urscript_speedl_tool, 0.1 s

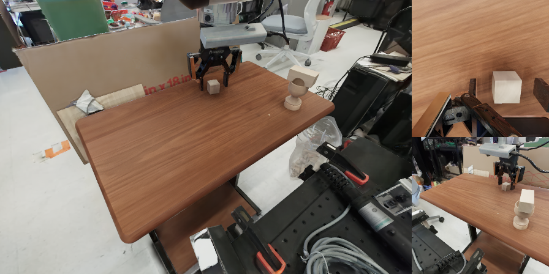R 24 303 513, 0 100 0, -94 0 -33, 71. Camera 321, 1 70 71, 100 -1 0

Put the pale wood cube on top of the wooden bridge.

speedl(in_tool([0.000, 0.000, 0.000, 0.00, 0.00, 0.00]), a=5)
rq_move(164)
